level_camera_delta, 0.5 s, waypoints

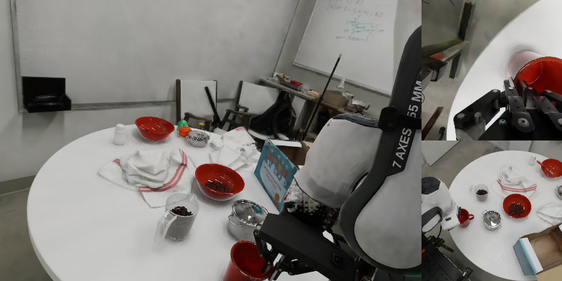R 222 408 341, -4 100 2, -89 -5 45, 6. Camera 485, 10 41 90, 97 -24 0

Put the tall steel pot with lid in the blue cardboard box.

R502473503500501499535
